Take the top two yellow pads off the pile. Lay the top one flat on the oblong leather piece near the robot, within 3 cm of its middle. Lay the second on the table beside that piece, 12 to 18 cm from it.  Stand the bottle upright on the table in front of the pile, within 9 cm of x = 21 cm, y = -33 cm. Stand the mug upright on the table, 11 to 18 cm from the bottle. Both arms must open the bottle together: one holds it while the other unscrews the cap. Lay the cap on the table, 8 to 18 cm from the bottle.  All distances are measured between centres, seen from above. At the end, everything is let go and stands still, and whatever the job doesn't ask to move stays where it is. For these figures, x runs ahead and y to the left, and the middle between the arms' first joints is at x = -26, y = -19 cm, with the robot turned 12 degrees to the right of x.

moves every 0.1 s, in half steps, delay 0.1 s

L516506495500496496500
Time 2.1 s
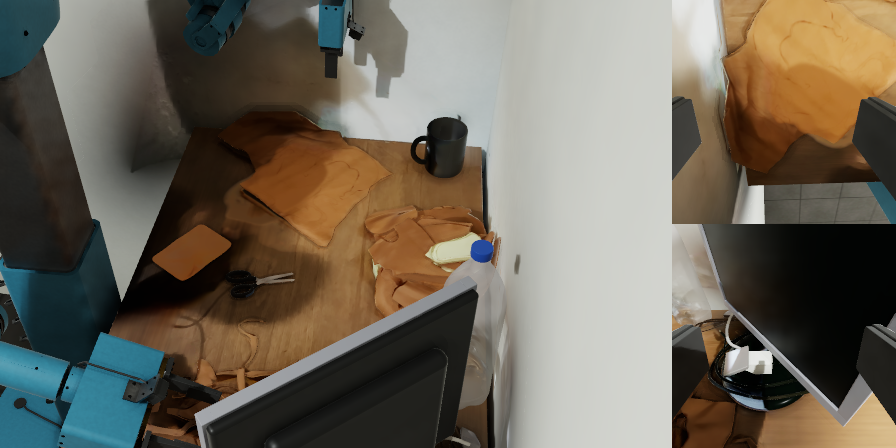C543 R463716391593536491489502401072e317698403 L499715597496600500486500401072e448688609

R503496498 L532512491501494490500
R503496498 L564524480501486480488
R502496499 L591534472502480470488
R502496499 L599542469502480470487
R502496499 L604544466502480470491
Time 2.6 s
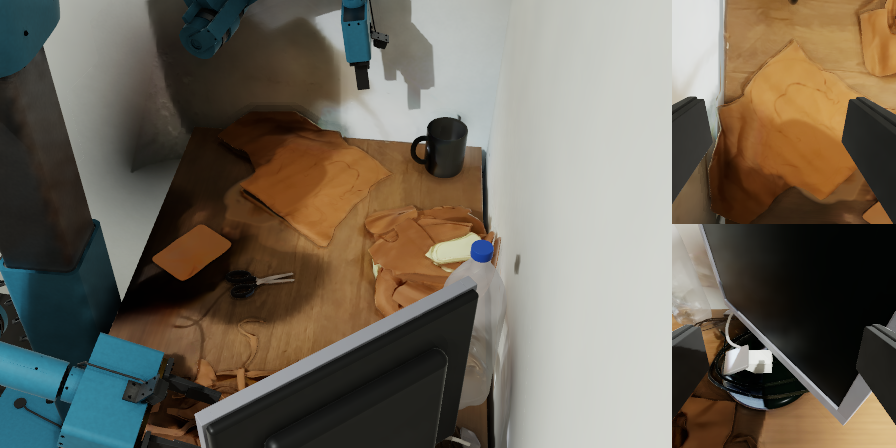C543 R463716391593536491489502401072e317698403 L520722591519598502502501400056e447689607

L606542465501482473489
L604542466502484477492
L601542468502486482491
L595538467502490484493
L567524478500494488495
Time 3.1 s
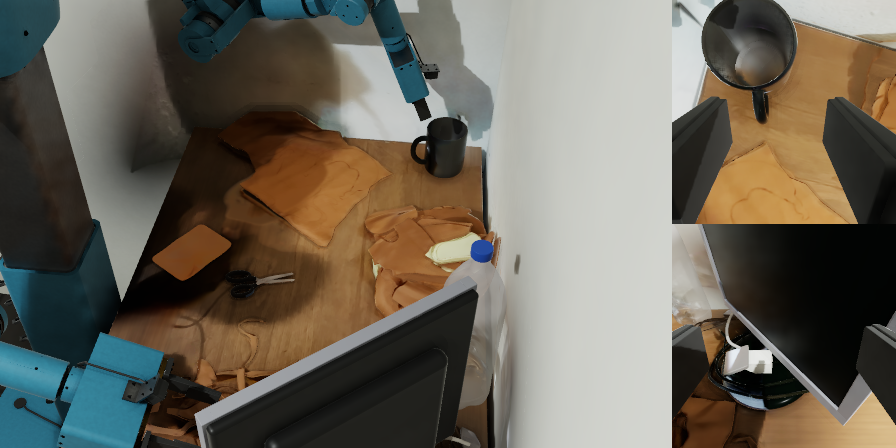C543 R463716391593536491489502401072e317698403 L549735582539592507518500402041e450687600

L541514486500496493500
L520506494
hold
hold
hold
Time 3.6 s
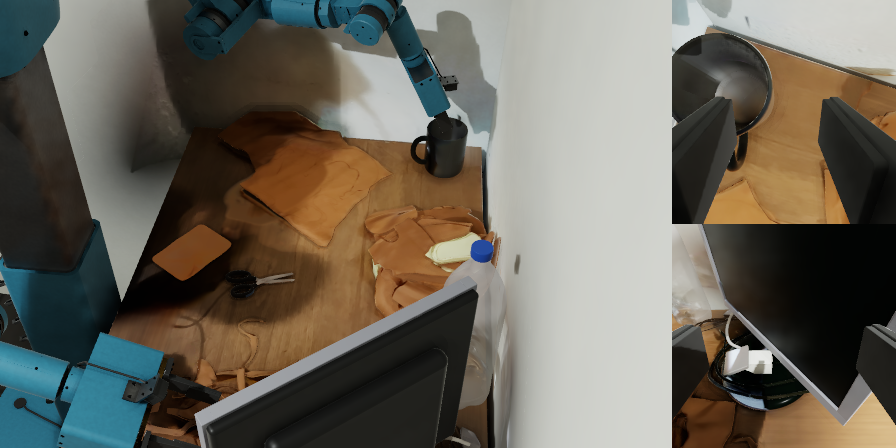C543 R463715391593536491489502401072e317698403 L554737579541591507519499402039e453684597

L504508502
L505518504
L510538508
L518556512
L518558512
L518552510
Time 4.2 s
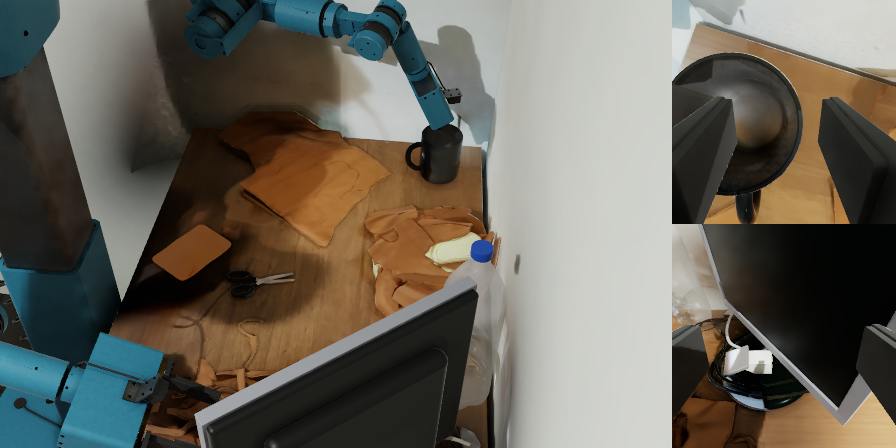C543 R463715391593536491489502401072e317698403 L558748581542591507519499402039e454683597

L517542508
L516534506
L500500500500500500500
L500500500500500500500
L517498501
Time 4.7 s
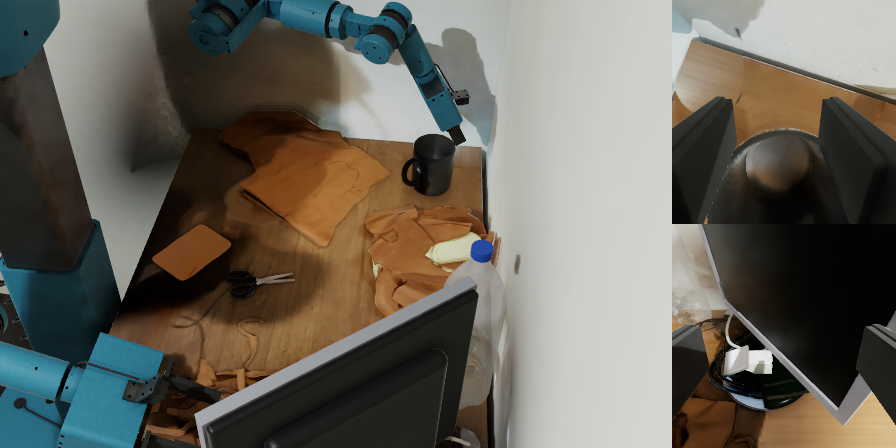C543 R463715391593536491489502401072e317698403 L562748581545589506519497402039e455681597

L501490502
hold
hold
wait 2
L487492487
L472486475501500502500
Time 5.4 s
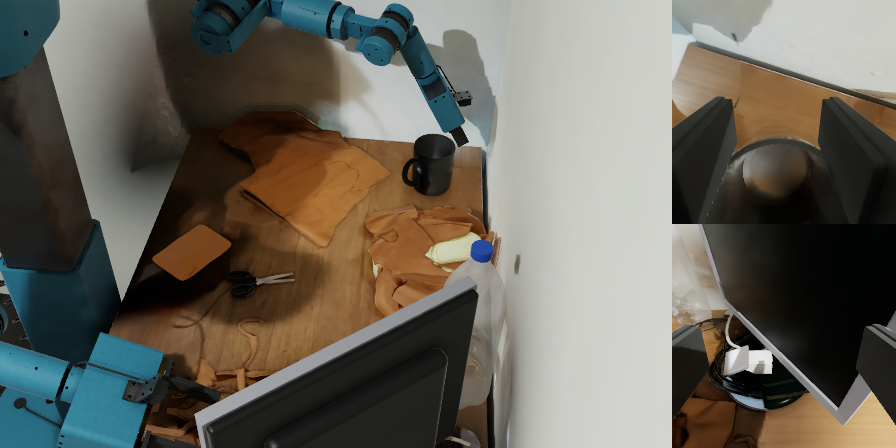C543 R463715391593536491489502401072e317698403 L562745580546589507518498402039e454682596

L446484454500500504500
L424480435502498506500
L440488444
L461498461e483514496
L480502484e497504509
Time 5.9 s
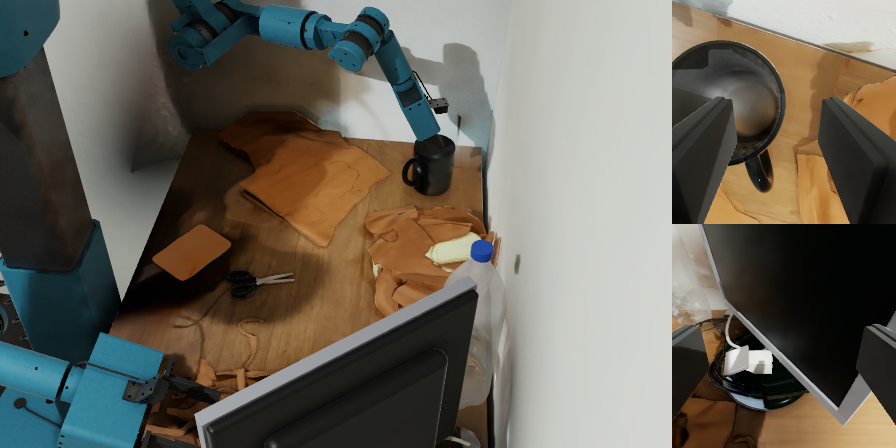C543 R463715391593536491489502401072e317698403 L547742566543590508519499402039e448687591

L496502498
hold
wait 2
L507510503
L510522505
L516538506
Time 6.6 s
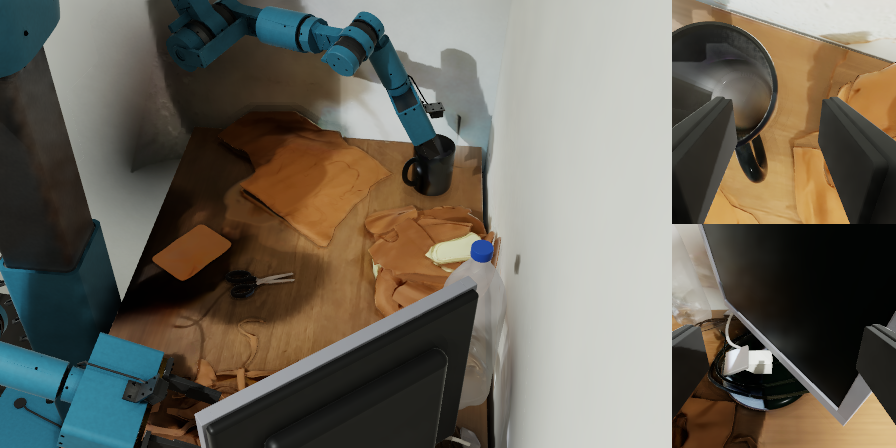C543 R463715391593536491489502401072e317698403 L547744566543590508519499402039e448688592

L523550506
L522546507e523482509
L518540505e523480509
L513526506
L508516505
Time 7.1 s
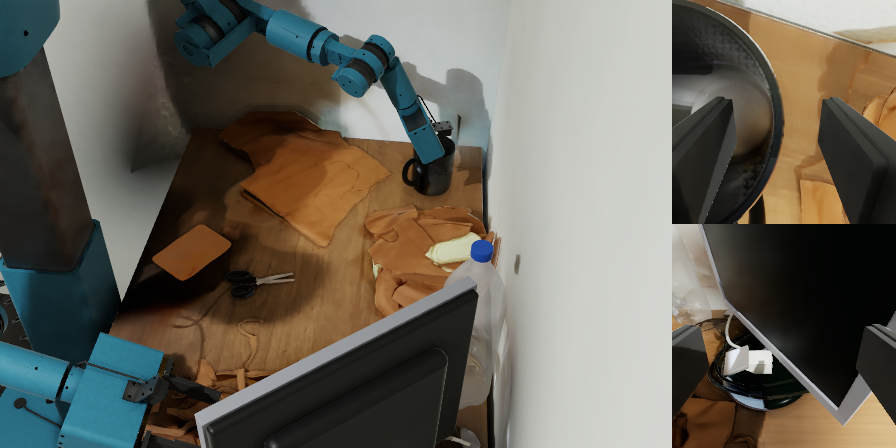C543 R463715391593536491489502401072e317698403 L553756568542590508519499402039e451685593

L506508501
hold
hold
hold
L500498500501500502461
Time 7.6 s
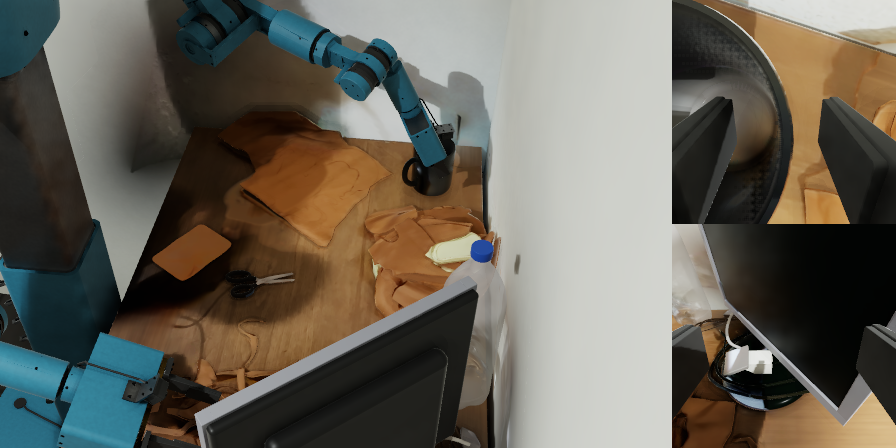C543 R463715391593536491489502401072e317698403 L553757568542590508519500402039e452684593

L500498500501500502461
L500500500500500500475
L498502501500500500490
L500500500500500500492
L500500500500500500492
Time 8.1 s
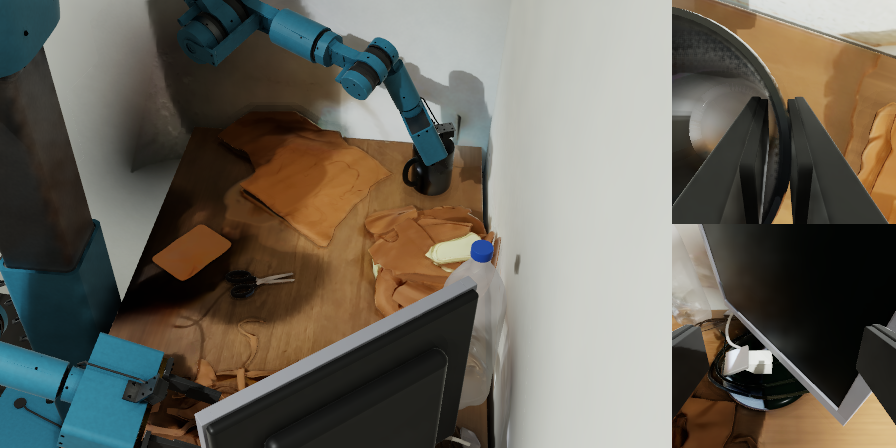C543 R463715391593536491489502401072e317698403 L554756569542590508519500402008e452684593

L500500500500500500492
L498490497
L494480494
L491462489
L489446483
L493458485
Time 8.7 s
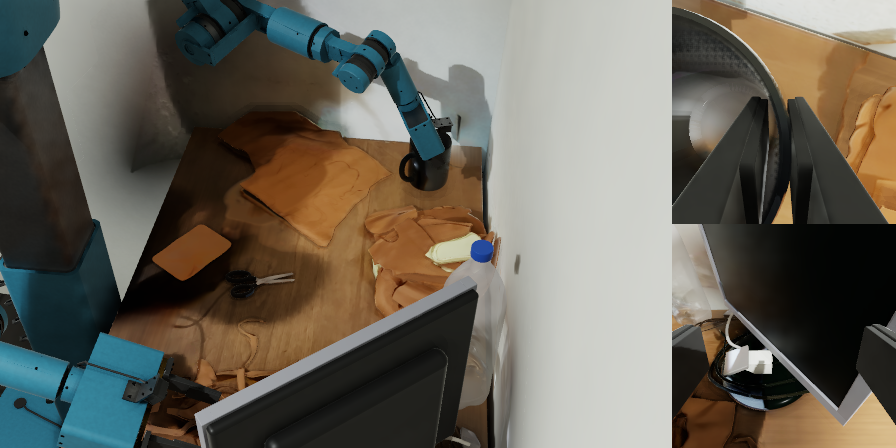C543 R463715391593536491489502401072e317698403 L551749567541591509520500402008e452685593

L496474491e507496510
L498488497e507496510
L499496498
hold
hold
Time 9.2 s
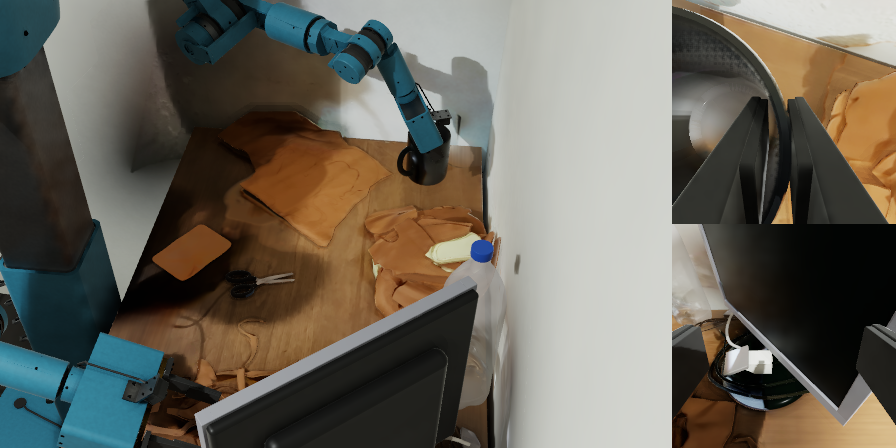C543 R463715391593536491489502401072e317698403 L550746564542591508519500402008e451685593

hold
L487494492
L474490481
L443484460
L419474441
L416482421498506501492
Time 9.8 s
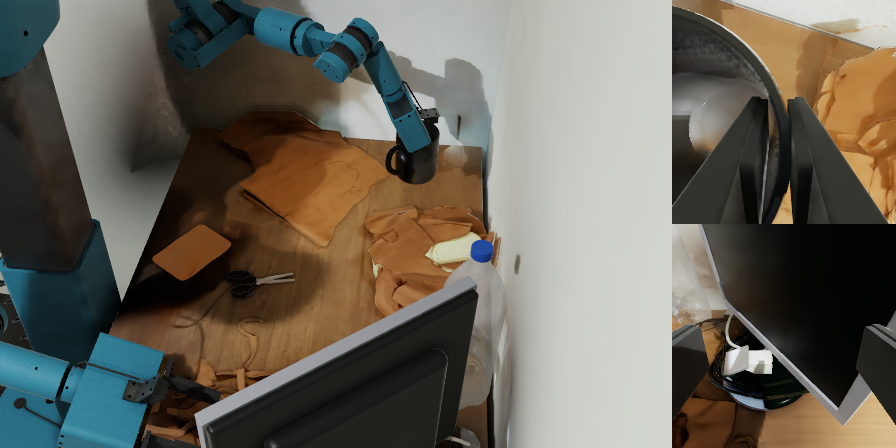C543 R463715391593536491489502401072e317698403 L539741558542590509520500402008e447689591

L417492408498512501492e470522479
L424500401500516500492e480514480
L434508398500518500492
L434510395500518500492
L433510393500520500492
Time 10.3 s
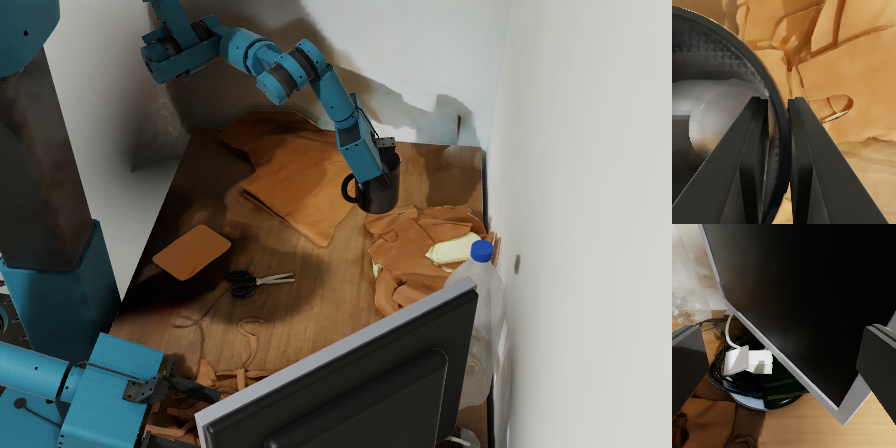C543 R463715391593536491489502401072e317698403 L519741531543590503506500400008e439694583

L433512393500520500492e493498467
L434512395500518500492e494494466
L459536433500512500492
L479560464500506500492
L490558488
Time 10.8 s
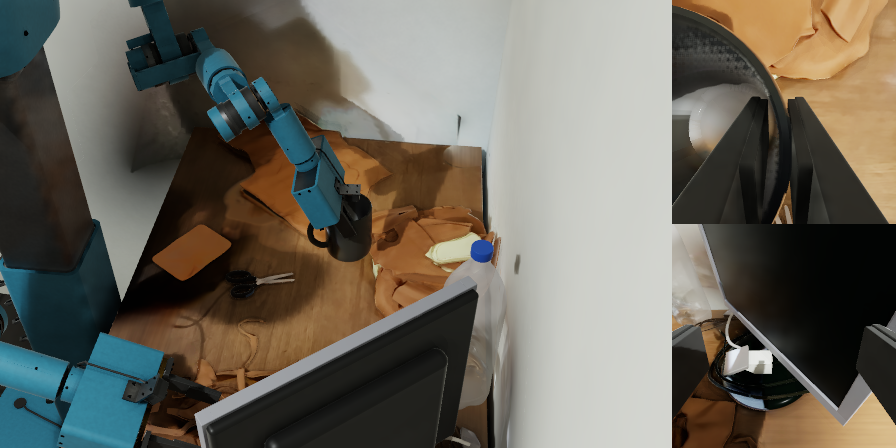C543 R463715391593536491489502401072e317698403 L507750509543590497492500400008e435694574

L497548502
L498526501
L498514501
L500506500500500500528
L500500500500500500528
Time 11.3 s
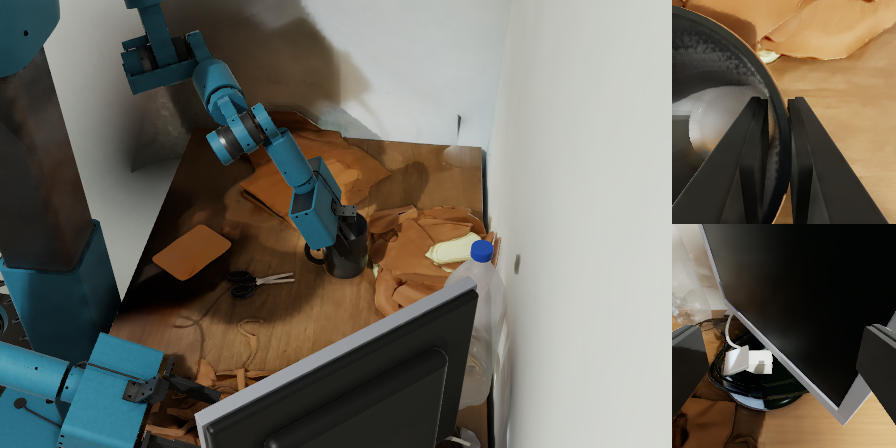C543 R463715391593536491489502401072e317698403 L506757509543590497492500400017e433695574

L500500500500500500519
hold
hold
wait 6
L500480500
L500462500
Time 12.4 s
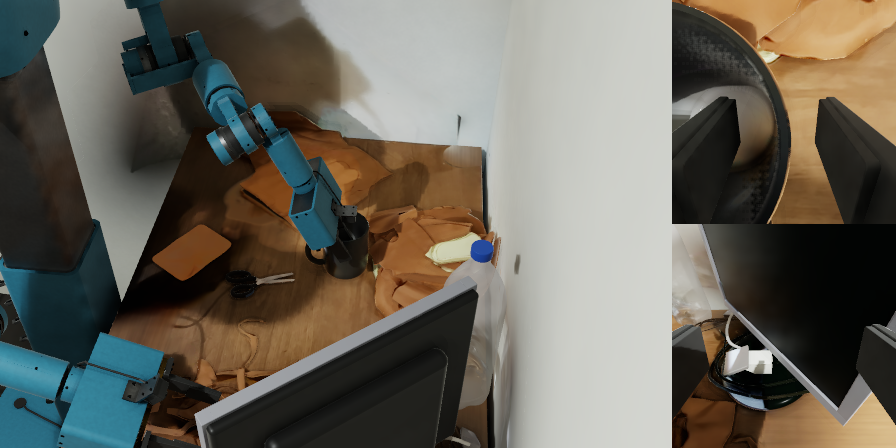C543 R463715391593536491489502401072e317698403 L505755509542590497492500400036e434695575

L521434499498500497500
L540412500496500491500
L584444501493502478517
L619484504492502469517
L629494512494500468519
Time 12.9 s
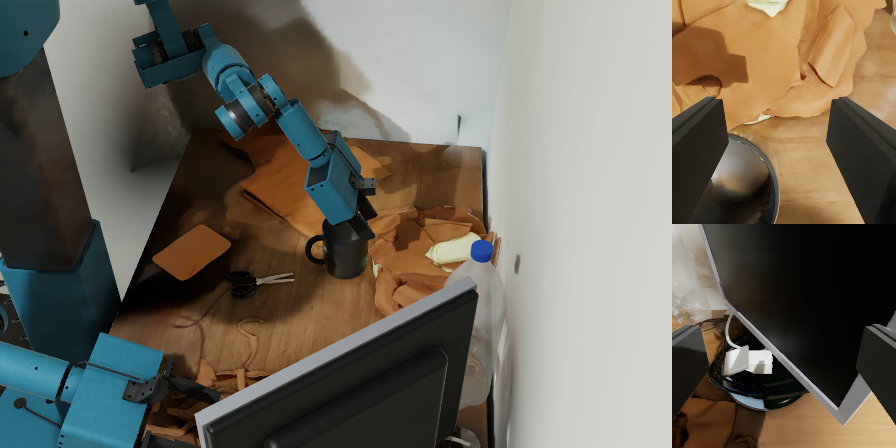C543 R463715391593536491489502401072e317698403 L522741508555583491490496401053e440691576

L628494510494500468513
L609506506495500474510
L588518503498500482506
L552516500499498491500
L522514498
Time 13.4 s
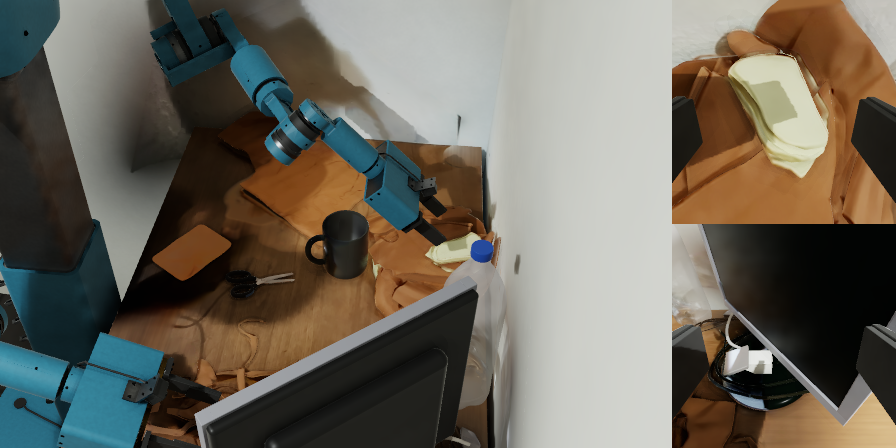C543 R463715391593536491489502401072e317698403 L549743510571569489490495401071e447686578

L508506497
hold
hold
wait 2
L505506497
L509512496
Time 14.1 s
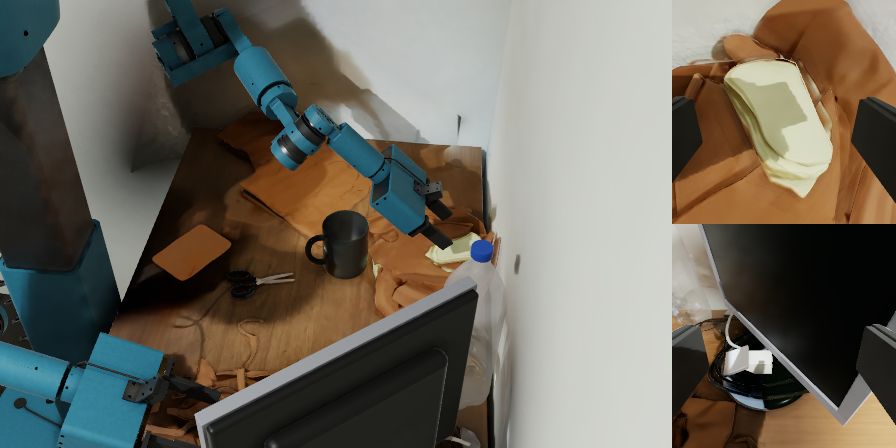C543 R463715391593536491489502401072e317698403 L550745509571569489490495401071e448684575

L517520494
L525528491
L518524495
L509518499
L504512500
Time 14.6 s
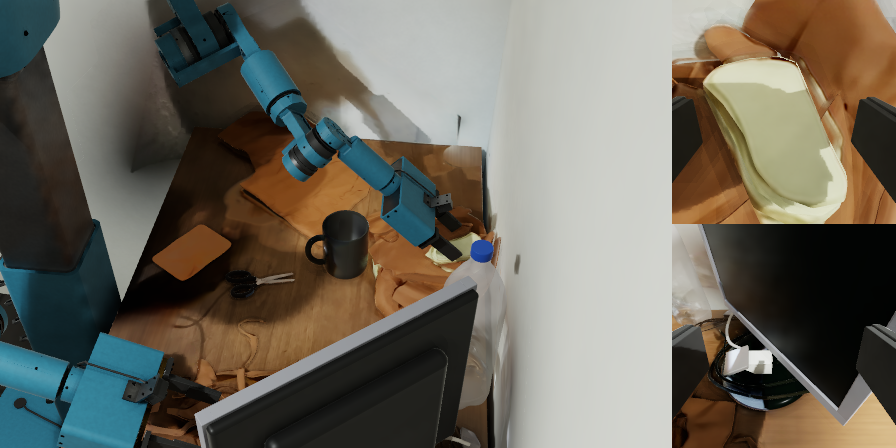C543 R463715391593536491489502401072e317698403 L554751508572569489490494401071e450680571

L502506499
hold
hold
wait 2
L500502500
L502504499
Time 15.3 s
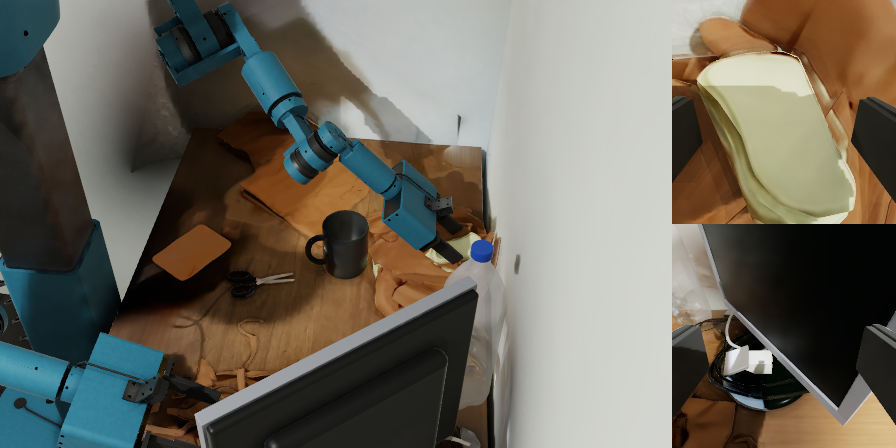C543 R463715391593536491489502401072e317698403 L555752508571569489490495401071e451680570

hold
hold
hold
hold
L498500501500500500493
L500500500500500500493
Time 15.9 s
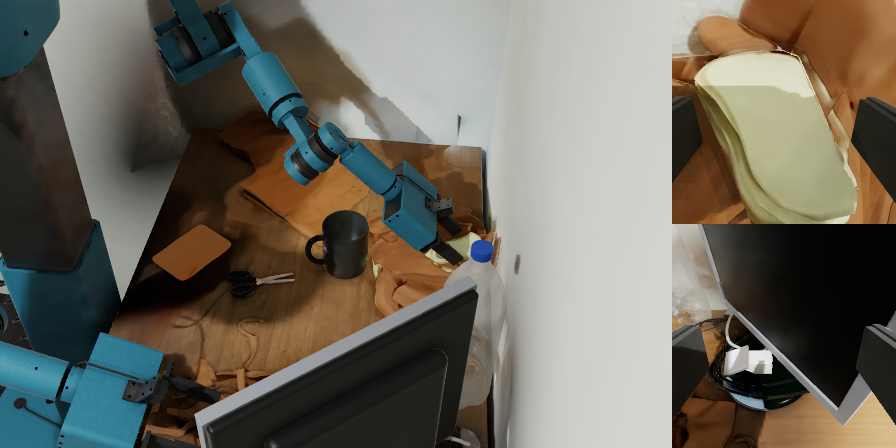C543 R463715391593536491489502401072e317698403 L555752508572569489490494401067e451679569

L500500500500500500485
L500500500500500500485
L500500500500502500485
L500500500500500500485
L500502500500500500485
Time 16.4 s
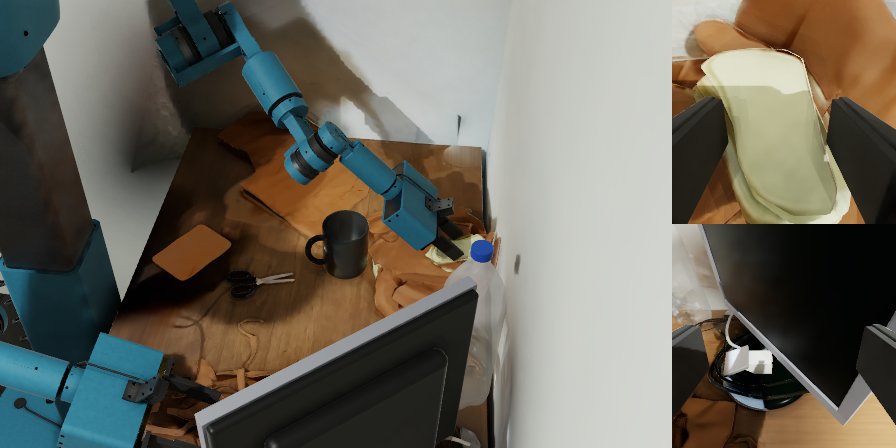C543 R463715391593536491489502401072e317698403 L555752507572569489490494401041e451679569

L500498500500502500485
L500500500500500500485
L500500500500500500485
L500500500500500500485
L500500500500500500488
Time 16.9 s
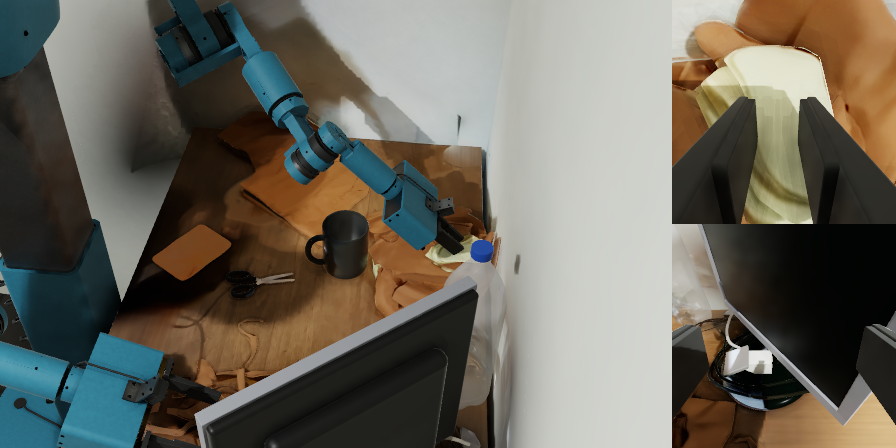C543 R463715391593536491489502401072e317698403 L555752507572569488490494401013e451679570

L500500500501500502491
L500502500500500500494
hold
hold
hold
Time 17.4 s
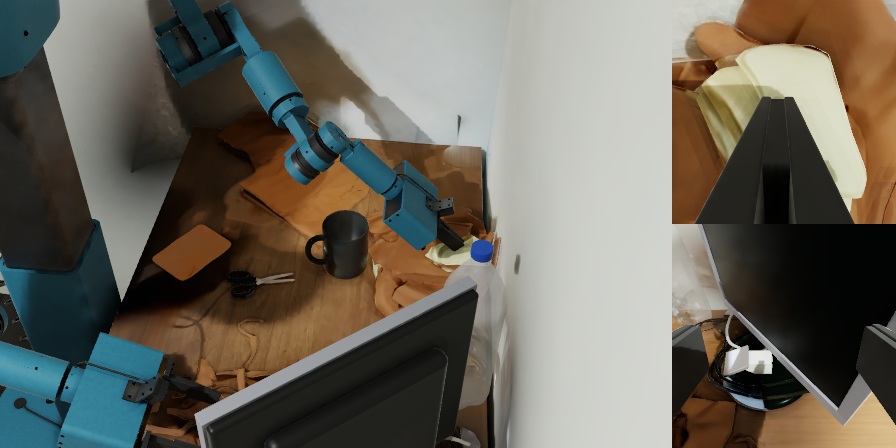C543 R463715391593536491489502401072e317698403 L555752507572569488489494401000e451679570

hold
L497484502
L494470502
L497484499
hold
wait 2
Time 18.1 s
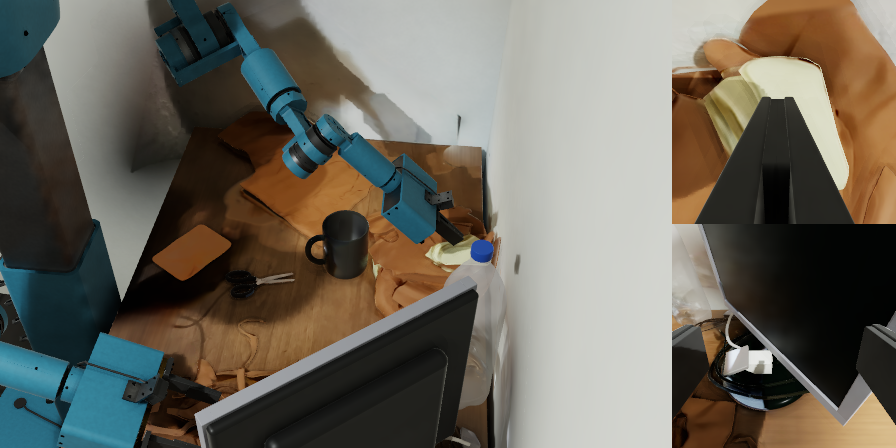C543 R463715391593536491489502401072e317698403 L554748507572569488489494401000e451680571

hold
L501500497501500502509
L502502496501500502509
L505504492502500499526
L505506485504500500522
L502506482504500500532
L504504481504500500523
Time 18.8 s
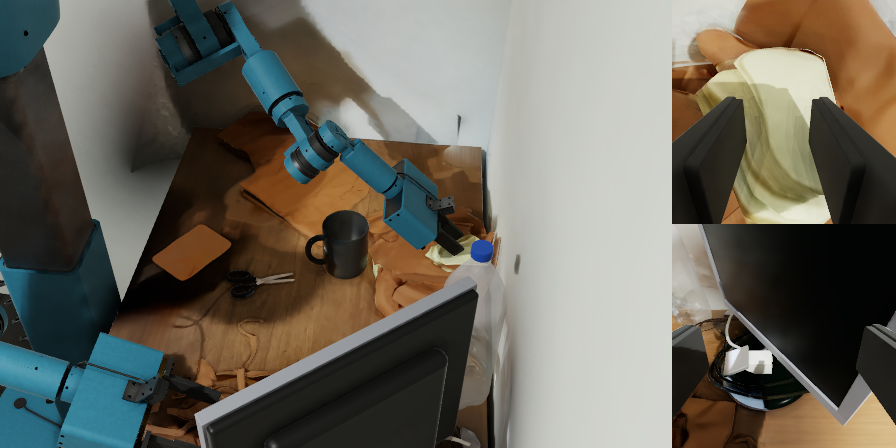C543 R463715391593536491489502401072e317698403 L555750506571569491490497401041e451677567

L504504488504500500518
L503500491503500501508
L501500494
hold
hold
